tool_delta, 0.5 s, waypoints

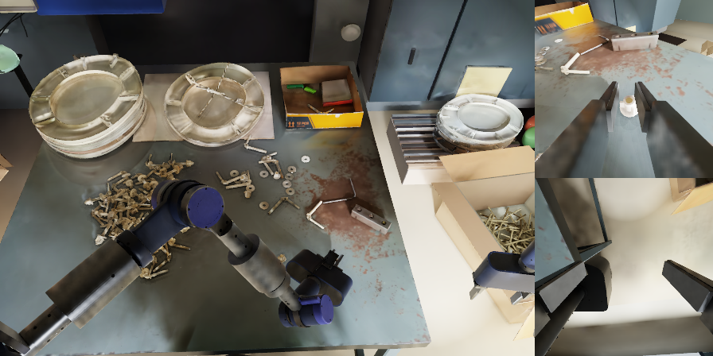R 549 968 420, -1 100 1, 99 1 -13, 90. L 192 1043 571, 47 51 72, 81 8 -58, 18. Camera 1086, 0 77 63, 100 0 0

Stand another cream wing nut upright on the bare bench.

R500500500500500500500 L483505507500501501497
